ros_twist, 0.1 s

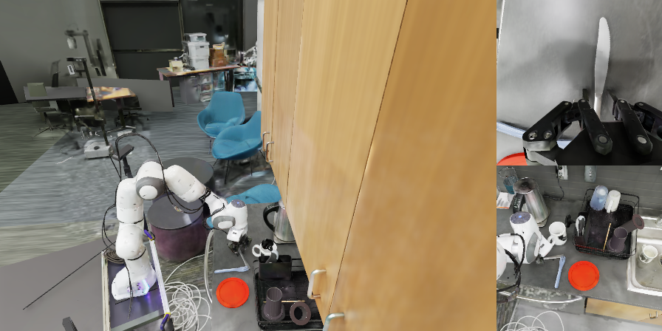R 505 -127 12, 0 0 -100, 100 -2 0, 33. Camera 81 -1112 1205, 37 77 -51, 90 -43 0

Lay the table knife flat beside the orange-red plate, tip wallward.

twist: {linear: {x: 0.003, y: 0.001, z: 0.009}, angular: {x: 0.00, y: 0.00, z: 0.00}}
gripper: {position: 0.032}
